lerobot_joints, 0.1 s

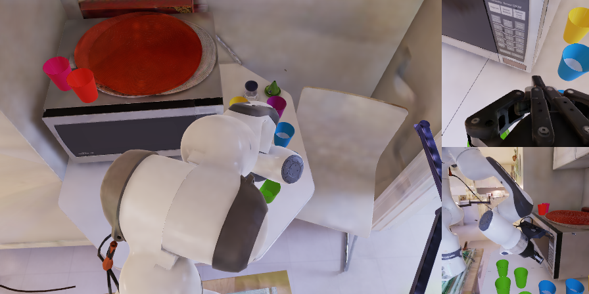R joints -21 2 -10 -145 89 145 52, 486 -191 183, 66 27 -70, 36 -93 -2, 0. Camera -96 -73 1093, 54 -7 -84, -13 -99 0
{"j1.pos": -20.9, "j2.pos": 2.0, "j3.pos": -9.5, "j4.pos": -145.2, "j5.pos": 88.6, "j6.pos": 144.8, "j7.pos": 52.0, "grip.pos": 0}

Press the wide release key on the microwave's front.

{"j1.pos": -16.4, "j2.pos": 8.8, "j3.pos": -5.3, "j4.pos": -143.7, "j5.pos": 102.7, "j6.pos": 149.7, "j7.pos": 42.2, "grip.pos": 0}
